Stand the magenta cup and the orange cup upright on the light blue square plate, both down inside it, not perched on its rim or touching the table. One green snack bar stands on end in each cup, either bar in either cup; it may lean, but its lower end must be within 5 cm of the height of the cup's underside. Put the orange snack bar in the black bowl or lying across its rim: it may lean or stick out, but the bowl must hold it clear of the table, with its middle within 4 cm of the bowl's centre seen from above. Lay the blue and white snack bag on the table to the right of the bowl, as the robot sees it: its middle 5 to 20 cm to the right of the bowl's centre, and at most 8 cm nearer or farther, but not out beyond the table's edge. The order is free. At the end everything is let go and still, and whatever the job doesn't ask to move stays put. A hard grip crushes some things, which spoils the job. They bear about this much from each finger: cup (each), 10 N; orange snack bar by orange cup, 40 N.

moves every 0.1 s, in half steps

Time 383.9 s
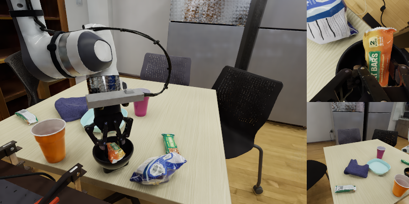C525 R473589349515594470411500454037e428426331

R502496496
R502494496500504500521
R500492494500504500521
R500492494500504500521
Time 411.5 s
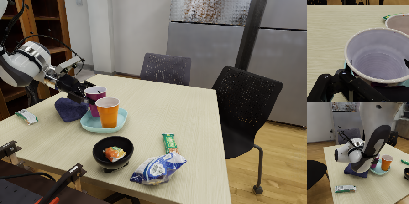C525 R445580422591540490487504401080e387463350

R502542509502504506500
R502536509502504506500
R502532509502504506500
R504528507504506507508
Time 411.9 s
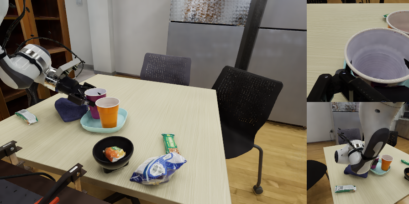C525 R445582422591539490487504401081e387465351

R504526507504506507508
R504526507504504507505
R502526506502504506500
R502522506
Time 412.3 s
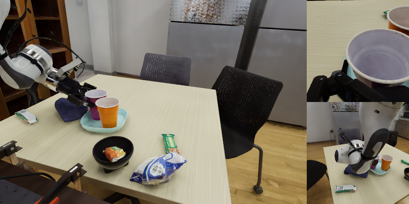C525 R445584423590542489486505401088e387466351

R504514505
R502508506
R501500504
R501496502
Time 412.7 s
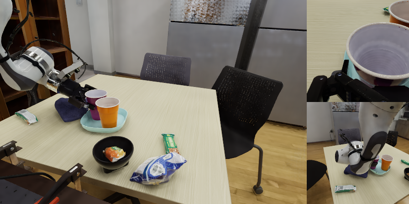C525 R445586423590542488485505401088e387468352

R501494502
R502494499
R502494499
R499496498
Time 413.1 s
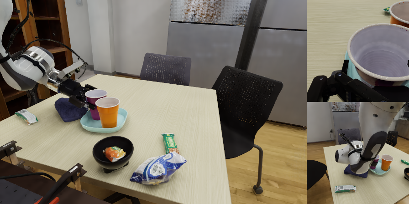C525 R446586424590542488485505401088e387468352

R499496498
R497496497
R497496497
R497496497
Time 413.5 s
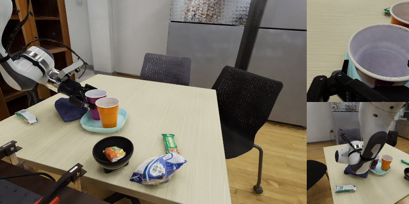C525 R445585424590542489485505401088e387468352

R497498497
R500498497
R502498496
R502498496
R502500496
R502500496
hold
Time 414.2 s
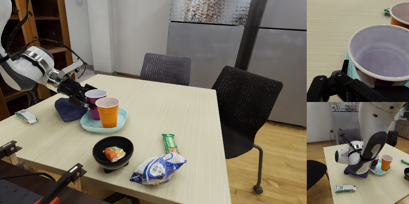C525 R445585423590542489485504401088e387468351

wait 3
R477498504
R454498508
R428486511
R411472513
R428472511
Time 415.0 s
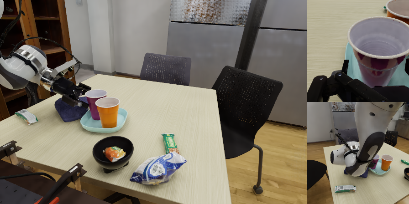C525 R437584424590543490487505401088e384467350

R453438503
R479408497499506498500
R524384482498522504480
R556372468499534508480
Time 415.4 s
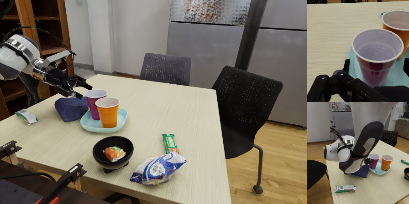C525 R433575425590542489485506401085e382463348

R579390457499540511484
R589416456500540513493
R589438453500538513500
R560464462499528508500
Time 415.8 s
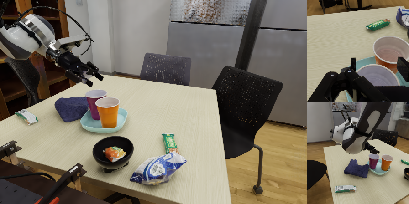C525 R445560421584547473466506406068e390452347

R557474465500526506500
R558476463500528506500
R570474461500532506500
R556478470500526506500
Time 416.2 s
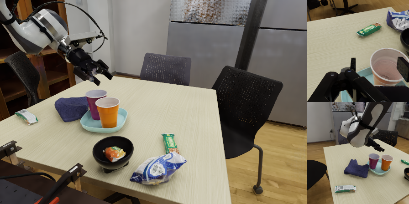C525 R456557415577550461452505412068e397449347

R563480472501526507500
R568482471501528507500
R576484469501532507500
R559486476501526504500
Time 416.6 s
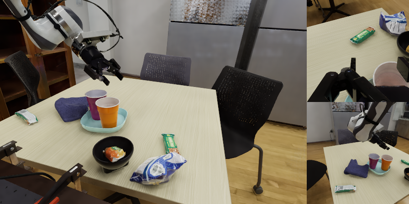C525 R467555410570553452441504419068e403448348

R561492479502528506500
R564496479502530506500
R574498476502534506500
R561498485501526504500
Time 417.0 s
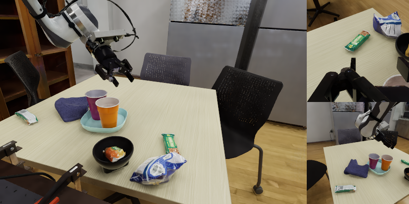C525 R475555406562556445431504428068e409448349

R565506487501526504500
R568514484501528504500
R577520482501532504500
R562520489500524503500
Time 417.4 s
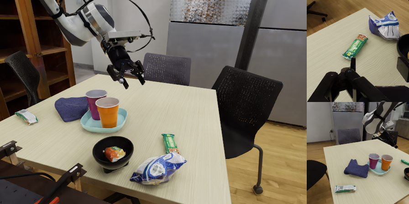C525 R487556401551560438421503439068e417449350

R566528491500526503500
R566534488501528504500
R574540484501532504500
R560532491500526503500
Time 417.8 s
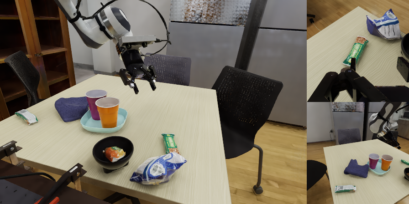C525 R496560397540562433413503451068e424453352

R562540489500526503500
R562548489501528502500
R566556485503532503500
R553546491501524502500
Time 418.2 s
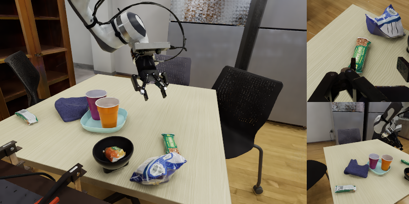C525 R504564394531565430408502461068e431458353

R553556489501526502500
R548564488501530502500
R545572488503532503500
R539564490501526502500
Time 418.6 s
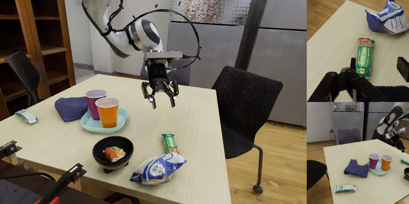C525 R512571390520567429404500473068e439466353

R530564492500524500500
R516560497500524500500
R506556500502522499500
R503552500502520499500
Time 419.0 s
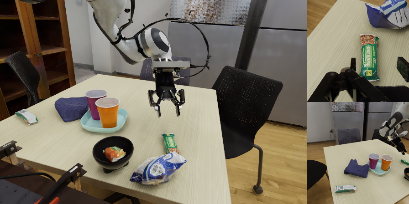C525 R516580388512569428401500483068e445475353

R502546499500518500500
R500538500500516500500
R500534500500514500500
R500532500500514500500
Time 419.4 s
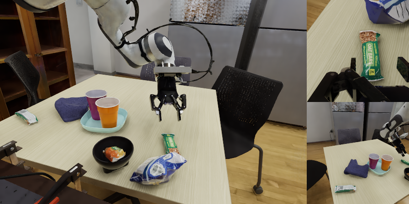C525 R517584387509569428401500488068e447479353

R497532500500514503500
R499532498500514503500
R497528500498512501500
R497524500498510501500
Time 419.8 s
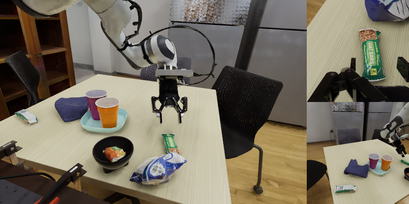C525 R518586386506570429400500491068e449481352

R494518502498508501500
R491516502498506501500
R491514502497506500500
R493512501497506500500
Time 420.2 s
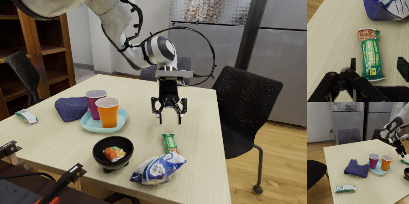C525 R517587386505569428400499493068e450483352

R497512503
R502506506
R505500506
R505496506
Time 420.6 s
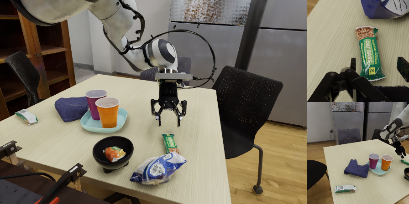C525 R517589386503569428400499495068e451485352

R504494505
R501494502
hold
R500498497
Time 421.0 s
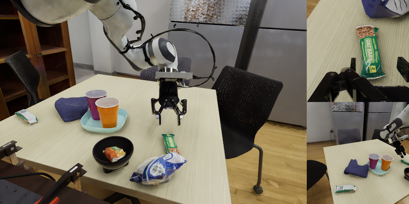C525 R517588387503569428400499495068e451486352

R499498496
R499500496
R499500496
R499500496
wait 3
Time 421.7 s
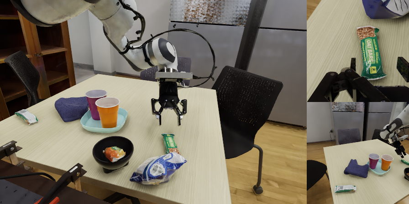C525 R517588387504569428400500494068e451486352

hold
hold
hold
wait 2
R500518494502496499500
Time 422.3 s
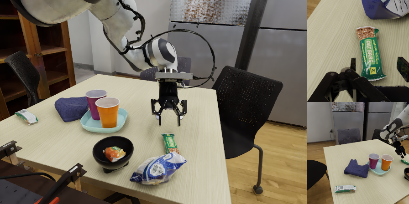C525 R517589386504569428400499494068e451486352

R502534487503494500500
R503544482503492500500
R503542479501494502500
R501534483
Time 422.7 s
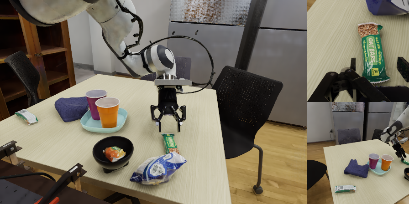C525 R517594384506569428400500492068e450486352

R502528487
R503524492
R505524496
R505524496502496499500
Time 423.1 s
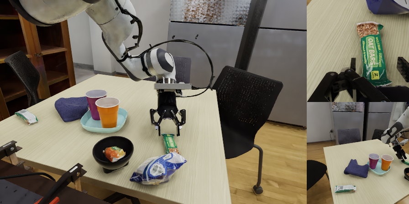C525 R517597382506569428400499491068e450486352

R507526496
R507524496
R506518498
R506514500
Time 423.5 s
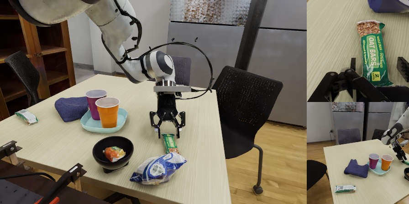C525 R517599381507569428400500490068e450486352

R507512502
R505512503
R505512503
R505510503
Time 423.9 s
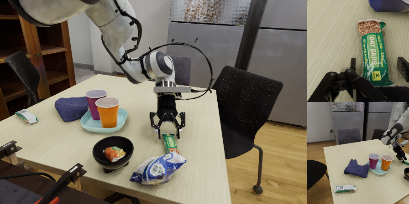C525 R517600381507569428401500490068e450486352

R504508502500500500460
R504506502500500500460
R505504503500500500460
R507502505500500500460
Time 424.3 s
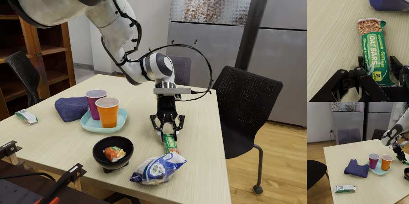C525 R517601381507569428401500489043e450487352

R507500505500500500460
R504500502501500502461
R502502499501500502465
R500502497501502502465
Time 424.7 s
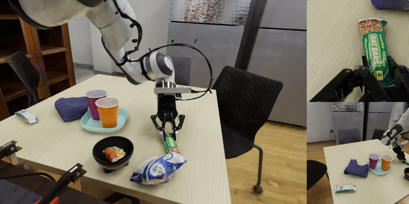C525 R518601382508569429401500489035e450487352

R500502497501500502465
hold
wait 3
R497480500
R497458500
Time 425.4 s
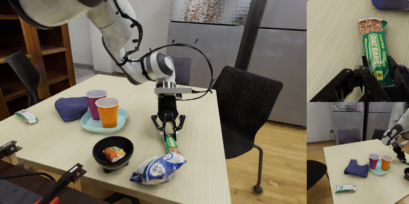C525 R518601382508570429401500489035e450486352

R491414505515496503490
R484372506528494505490
R461340507539490509490
R452360493529492509490
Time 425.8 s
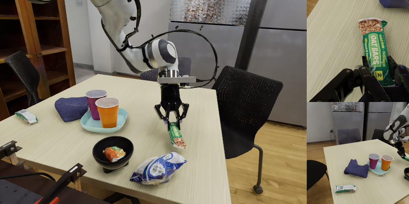C525 R521589388511579440401503486035e449472350

R425360483532492512490
R403378483536490514490
R391380496544486515490
R375378507551486517490
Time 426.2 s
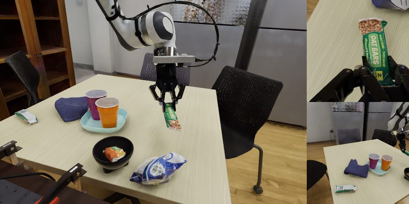C525 R514573392511590457402503481035e444447343

R392404497539490514490
R388406498540490516490
R380414508543490516490
R371416521548488519490
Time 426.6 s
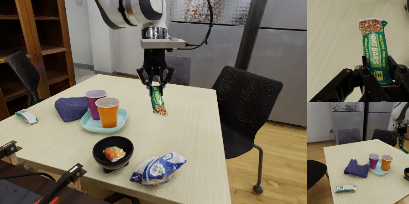C525 R501560398508597477403502476035e438430332

R372420523547488518490
R379428519543488516490
R390436513540488516490
R395446513537490516490
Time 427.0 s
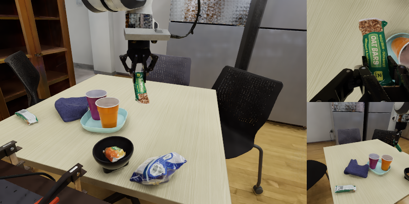C525 R485551405501600499404501471035e434420321

R400454515537490516490
R405456515536490514490
R406460517536490514490
R408462518536490514490
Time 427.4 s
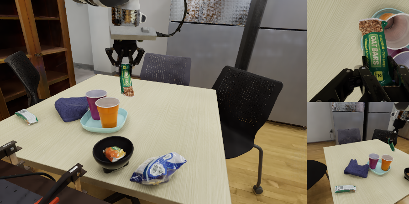C525 R472547412494598518406500467035e431416315

R408464518534490513490
R411470519534490513490
R411472519533490514490
R412476520533490514490
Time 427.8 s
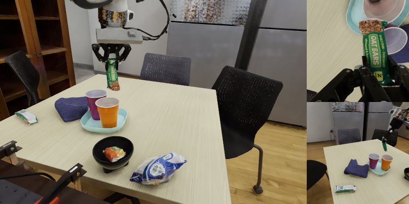C525 R457544419485593534407499463035e429414313

R414482523534490513490
R416486525534490513490
R419490525533490511490
R435512519528490511490
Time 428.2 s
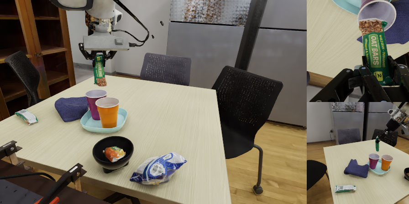C525 R444543424477584549409499458035e428415314

R449534517525492508490
R474562509517494504490
R494584508510496502490
R505590509
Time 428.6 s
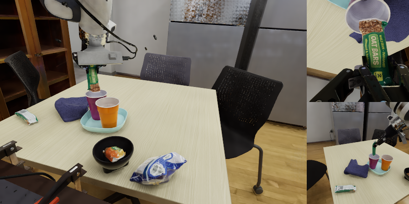C525 R438549424473580554410499456035e430417317

R509570513
R507560515
R506546516
R503538516
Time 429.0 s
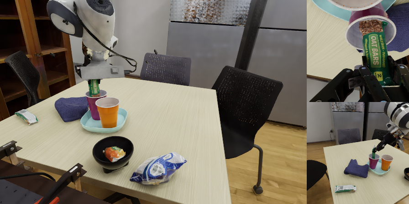C525 R439562424472579554411498455035e434423325

R503534513
R505528512
R506524510
R506520510
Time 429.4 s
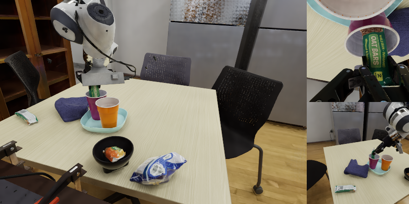C525 R438566424471579554411498455035e435426328

R505516509
R506516508
R506514508
R506508508
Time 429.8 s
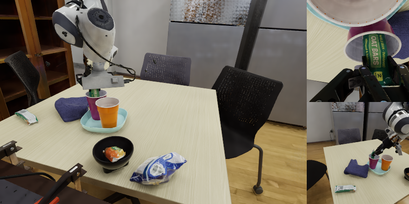C525 R438569424471579554411498455035e436427330

R508504509
R509500508503502497520
R508498506503502497520
R508498506503502497520
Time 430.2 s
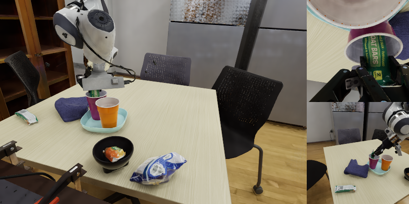C525 R438570425472579554411499455046e436428330

R507498505503500497514
R507498505503500497505
R504500502
hold
